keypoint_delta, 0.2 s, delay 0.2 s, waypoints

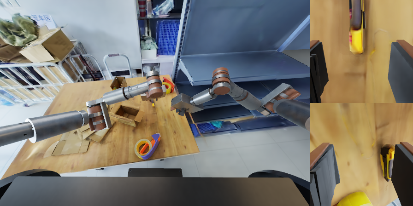R 121 504 354, -45 85 27, -88 -47 1, 35. L -13 523 453, -1 93 36, 98 -6 19, 38. Base. Head 0 52. Camera 652, 0 78 63, 100 0 0

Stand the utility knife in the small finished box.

R500500500496498500504502500 L501516496504499501495499500 B500500500 E500499
